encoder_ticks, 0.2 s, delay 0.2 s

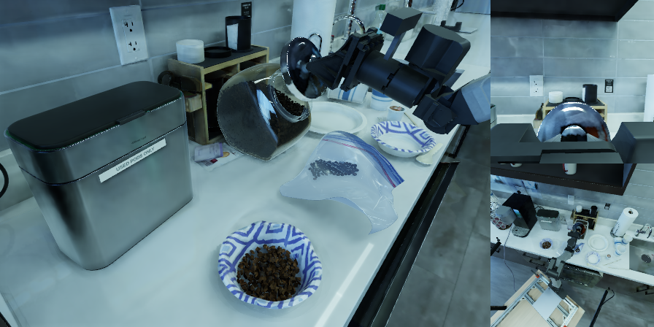R joints 15 96 55 57 -5 0, 496 151 225, 91 34 26, 34 -94 2, 37. Camera 13 565 395, 74 -39 -54, -46 -89 0
2222,3141,2670,2694,1993,2053,37

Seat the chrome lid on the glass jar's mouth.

2232,3173,2669,2721,2003,2059,0
